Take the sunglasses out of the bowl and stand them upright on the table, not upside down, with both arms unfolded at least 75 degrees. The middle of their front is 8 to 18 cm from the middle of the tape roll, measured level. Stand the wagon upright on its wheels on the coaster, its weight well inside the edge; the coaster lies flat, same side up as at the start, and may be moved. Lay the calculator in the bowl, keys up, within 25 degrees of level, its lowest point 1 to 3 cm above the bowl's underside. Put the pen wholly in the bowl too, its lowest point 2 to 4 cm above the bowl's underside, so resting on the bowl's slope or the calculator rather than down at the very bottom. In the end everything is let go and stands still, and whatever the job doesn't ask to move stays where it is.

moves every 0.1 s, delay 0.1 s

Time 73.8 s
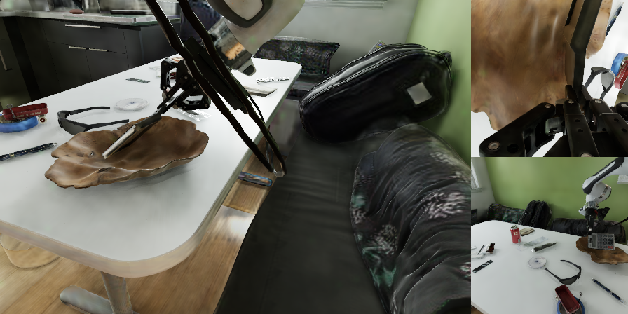C530 R458552394429570509430429501009e420451327

R499487507506497502491
R498487507506498502491
R498487508506498501491
R498487508506498501491
R498488507506498501491
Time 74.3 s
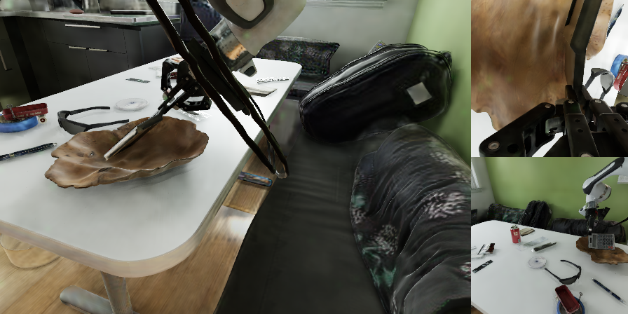C530 R459552394429570509430429499009e420452327

R497490506505499502491
R498493504503500501491
R498495502
R498497501
R498498501
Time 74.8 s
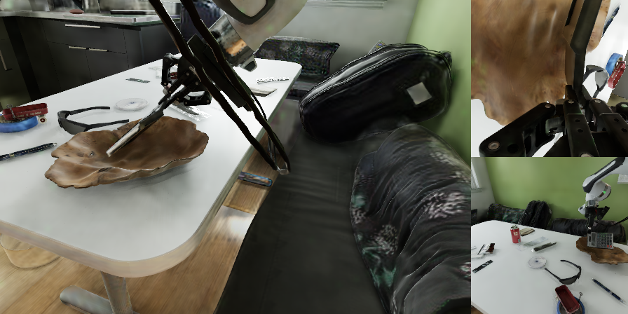C530 R459550395428569510431428494009e421452327

R497498501
R497499500
R498500499
R498500499
hold
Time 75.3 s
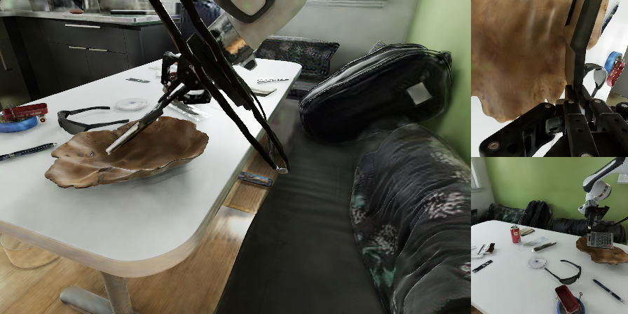C530 R459549396428568511431428494009e420451327

hold
hold
hold
hold
R502502500
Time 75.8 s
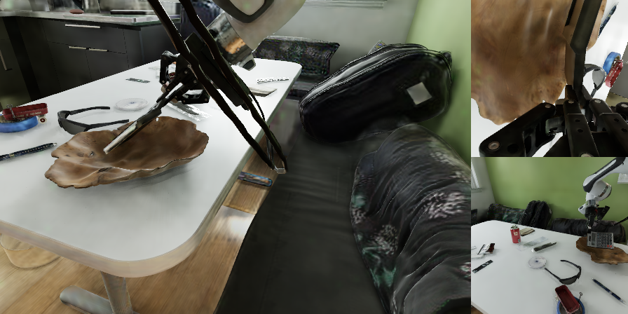C530 R458549395428568511431428494009e420451326

R502502500
R501502501
R501502501
hold
hold
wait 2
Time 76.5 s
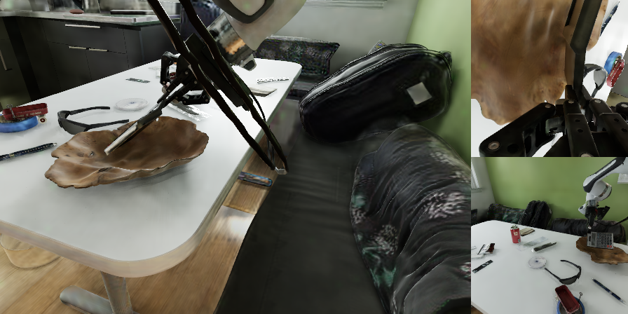C530 R458549395428568511431428495009e420451326

hold
R500505501
R500509501
R500512501
R500514501
R500513501
R501513501
R501511502
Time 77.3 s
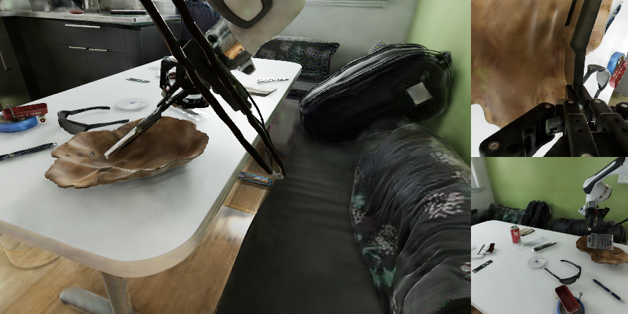C530 R458551395428569511431428495009e420451327

R502509502
R502508502
R502507502
R503508502500499499514
R504510502500499497507
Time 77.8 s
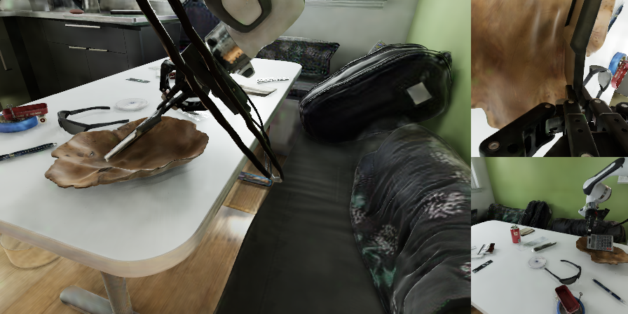C530 R458553395428569511431428495009e420452327

R507517502499499490513
R509523501498499484510
R509526499497498479510
R507525495495497477506
R506523492494496476512
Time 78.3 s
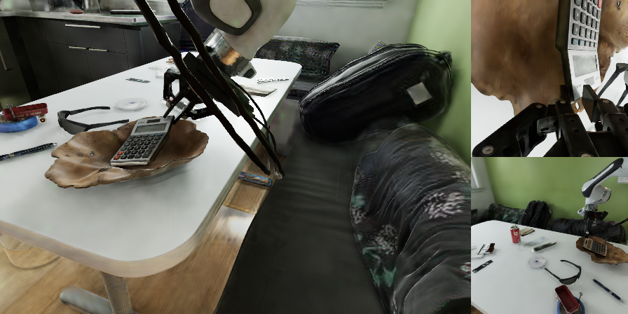C530 R462559398437577514422437497022e419450328

R506521491494496476507
R504514490495497483506
R502507490496497490500
R503502490496497495500
R506501490497498497500
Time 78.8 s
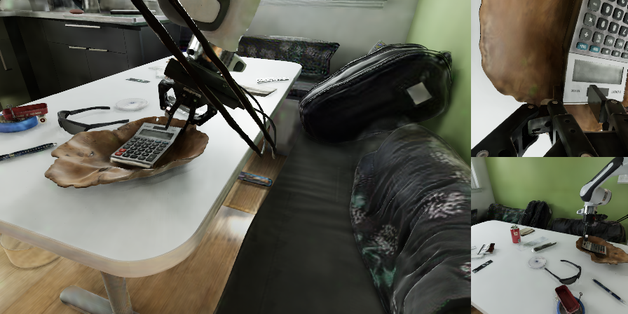C530 R464566398458590510409458499034e411441332

R509499492497498498500
R510497494498498498500
R511491496498497498500
R512485497498497499500
R509478498498497499500
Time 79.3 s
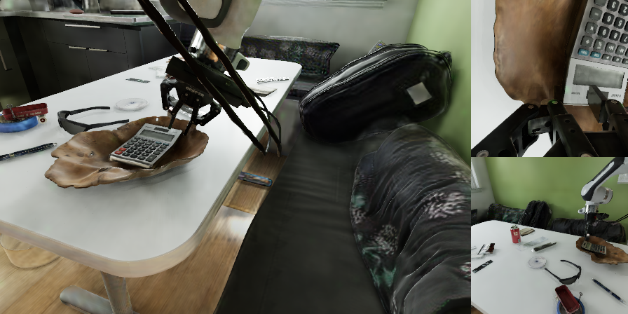C530 R467565396460591509409460500034e411440331

R505472498497498499500
R489473495496502498500
R474476493495505497500
R459484490494508496500
R450490490493510495500
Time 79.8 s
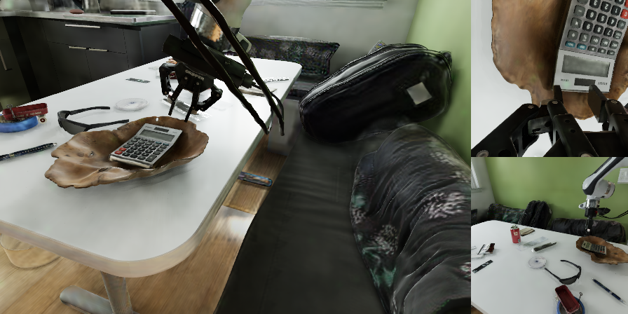C530 R466557396462592510408462503034e407434329

R446494491494511494500
R445495490494511494500
R447496490495511494500
R448496490496512494500
R449496491496512494500
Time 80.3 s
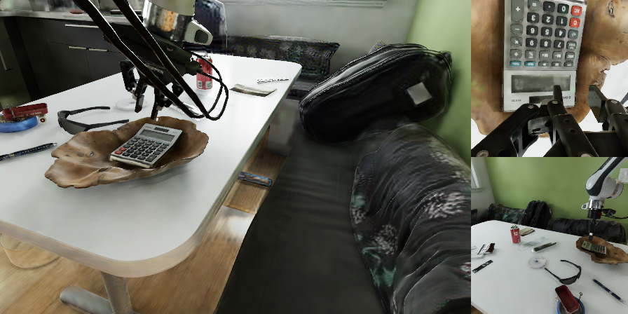C530 R448556393469595509407468518034e396421327

R450497492496513494500
R450497494496512494500
R451497495497512494500
R452498496497512494500
R452499496497512494500
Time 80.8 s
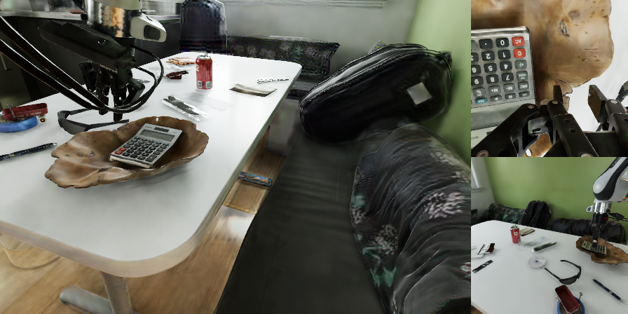C530 R432556390476597508409475532034e385413324

R452499497497512494500
R452500498497512494500
R452500499497512494500
R453501500497512494500
R454502500497511493500
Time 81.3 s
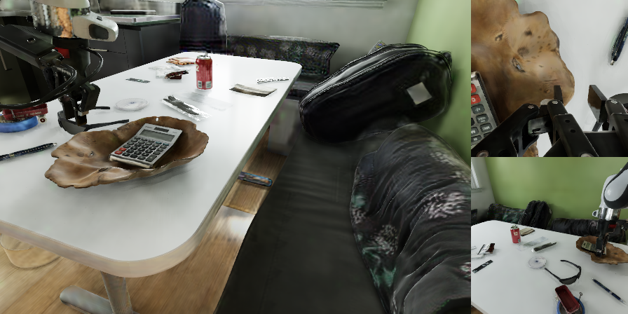C530 R413559387485599506415483549034e375408321

R454503500497510493500
R454505501497510493500
R455506501497510493500
R468503504498507495500
R472504504498506496500
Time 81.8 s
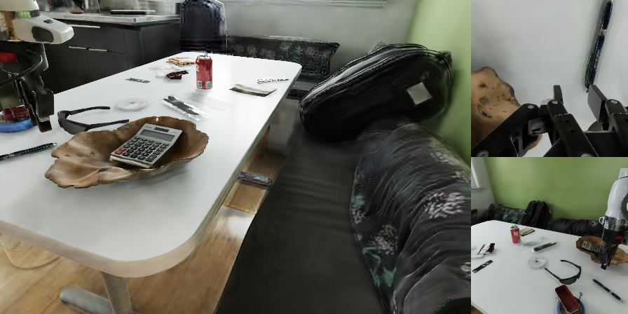C530 R395562385493600504422492562034e368406321

R477505505498506496500
R479505506498505496500
R484504507499503496500
R486506508499502497500
R490508509499502497500
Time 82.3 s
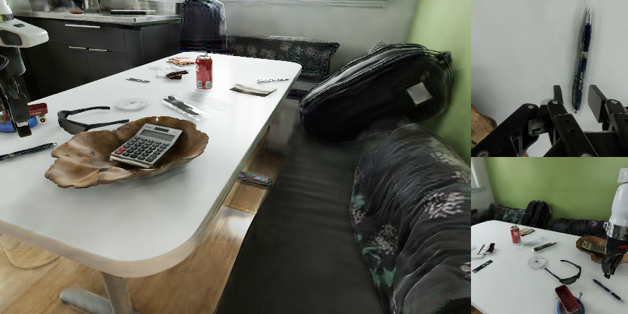C530 R387565383496600502427496569034e365406322

R492510509499502497500
R493511510499502497500
R493512510499501497500
R493512511499501498500
R493512511499501498500
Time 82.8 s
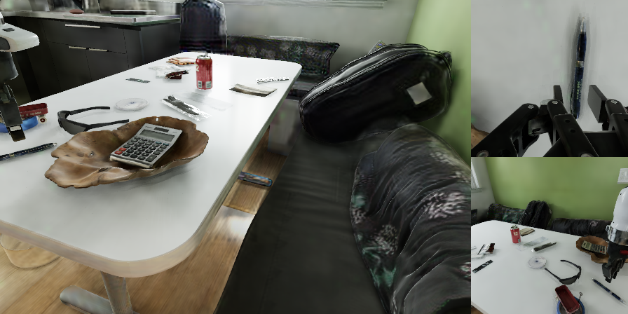C530 R384567382499600501431498572034e364407324

R494511511
R496509512
R497506512
R498504512
R498503513
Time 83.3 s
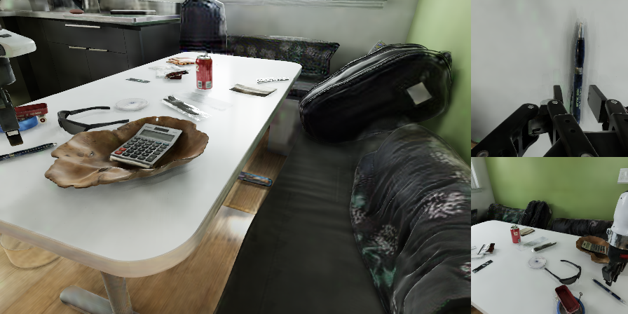C530 R383569382499600501432499574034e363408326

R498503513
R498503513
R499503512
R500503509
R501503506
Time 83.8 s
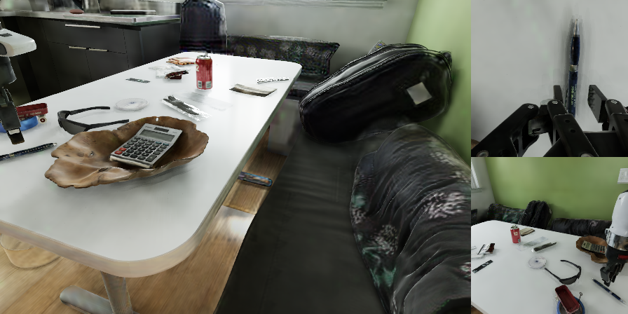C530 R382569384500600501431499573034e363409327

R501502502
hold
hold
R499499498
R499498498
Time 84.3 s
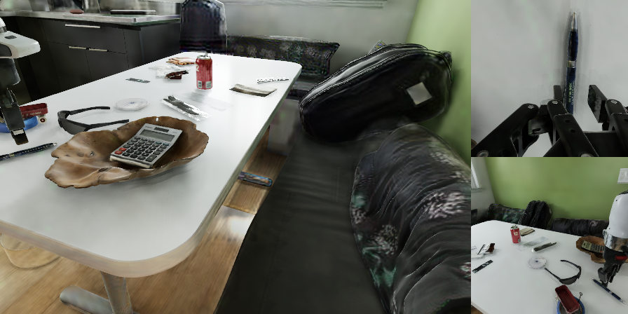C530 R382571385500600500431500573034e363410328

R499498498
R499498498
R499498498
R499498498
R499498498
R499498499
R499498499
R499498499
R499498499
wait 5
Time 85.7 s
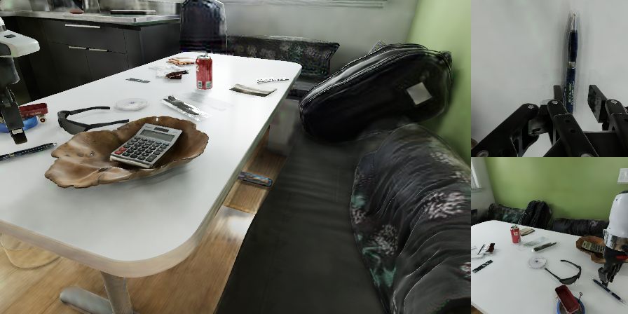C530 R382570385500600500431500573034e363409328

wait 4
R499505501
R498510500
R498515500
R499520501
R500522503
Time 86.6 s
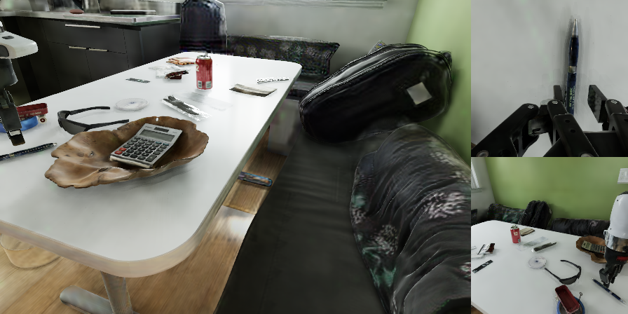C530 R381571384500600500431500572034e363410328

R502522504
R503520505
R504517506
R504514508
R504512508
